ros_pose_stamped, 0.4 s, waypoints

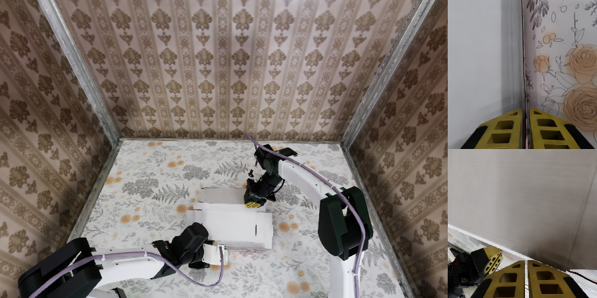R 335 -69 110, -17 46 -87, -1 -89 -46, 0. L 207 54 29, 39 -50 -78, -89 1 -45, 1. Camera -81 7 856, 67 2 -74, 3 -100 0
right_pose: {position: {x: 0.3348, y: -0.0691, z: 0.1101}, orientation: {x: -0.968, y: -0.013, z: 0.084, w: 0.238}}
right_gripper: {position: 0.0000}
left_pose: {position: {x: 0.2073, y: 0.0545, z: 0.0289}, orientation: {x: 0.620, y: -0.710, z: 0.334, w: 0.017}}
left_gripper: {position: 0.0014}

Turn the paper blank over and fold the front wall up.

right_pose: {position: {x: 0.3591, y: -0.0692, z: 0.0511}, orientation: {x: -0.968, y: -0.014, z: 0.083, w: 0.238}}
left_pose: {position: {x: 0.2072, y: 0.0546, z: 0.0289}, orientation: {x: 0.620, y: -0.710, z: 0.333, w: 0.017}}
left_gripper: {position: 0.0000}
